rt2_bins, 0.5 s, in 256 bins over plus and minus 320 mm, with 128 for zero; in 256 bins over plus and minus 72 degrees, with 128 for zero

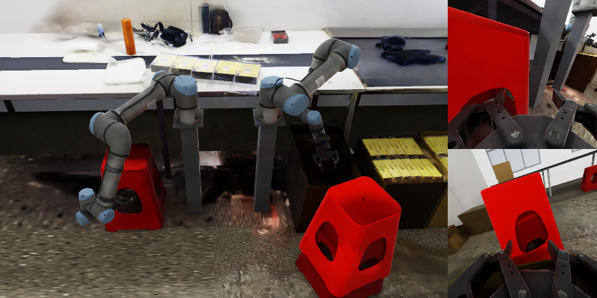R -189 -548 510, -96 -6 -26, 2 96 -27, 67. L -199 557 354, 71 -69 -17, -67 -72 17, 87. Camera -1694 81 1896, 77 -3 -63, -3 -100 0

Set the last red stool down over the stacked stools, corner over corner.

0 128 128 128 128 128 128 63 159 101 128 119 117 127 1
